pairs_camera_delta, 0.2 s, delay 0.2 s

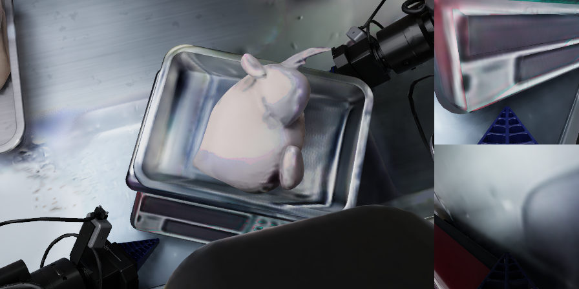R 196 -101 812, -72 33 62, 68 50 53, 0. L -115 179 724, 69 -29 66, 71 40 -57, 0. Camera 767, 0 -30 -95

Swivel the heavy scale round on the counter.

R: position x=-5 y=+10 z=-4 rotation rx=-1.6 ry=-1.4 rz=+1.1 | L: position x=+5 y=-11 z=+2 rotation rx=+0.4 ry=-0.1 rz=+1.0
